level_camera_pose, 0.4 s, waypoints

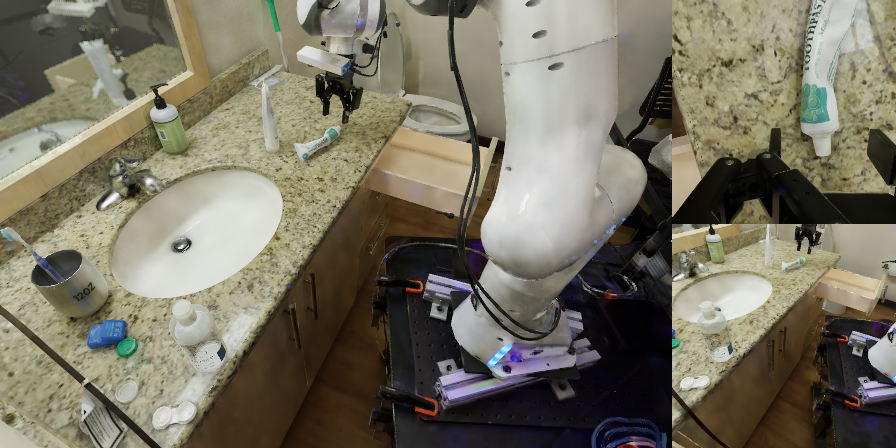R -2 535 905, -10 99 -14, -77 1 64, 66. Camera 608, 0 73 68, 100 0 0
R500634476490599486423501564066

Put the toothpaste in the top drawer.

R498647475489598487423500564066
